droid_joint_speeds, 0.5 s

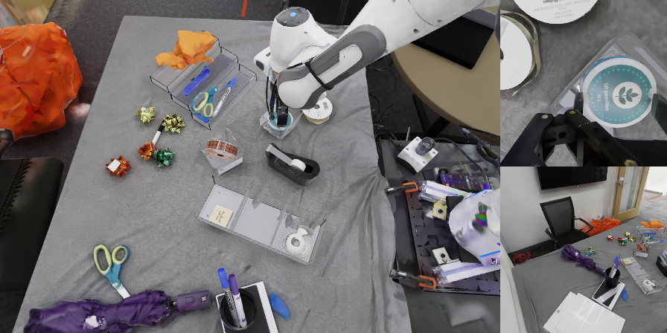R joints -30 32 -3 -117 2 149 -37, 499 -320 60, -1 0 -100, -3 100 0, 70. Camera 555 261 852, 3 -45 -89, -100 -6 0

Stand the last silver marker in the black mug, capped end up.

[-0.05, -0.16, 0.03, 0.04, 0.00, -0.14, -0.22, 0.75]
